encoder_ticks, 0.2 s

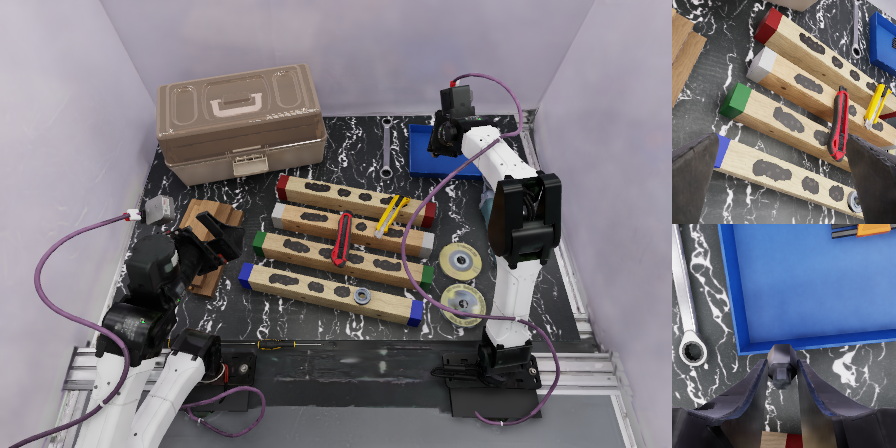R joints 9 120 100 -30 8 20, 532 -232 123, 66 -4 -75, -19 -98 -11, 22. L joints -14 23 43 -41 -5 -36, 198 250 253, 92 -14 -36, 7 -85 52, 91. Camera -179 11 947, 51 2 -86, 1 -100 -2
2153,3412,3186,1706,2140,2275,22,1889,2308,2536,1577,1995,1643,91

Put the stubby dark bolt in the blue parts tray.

2122,3478,3301,1774,2102,2245,0,1889,2308,2536,1577,1995,1643,91
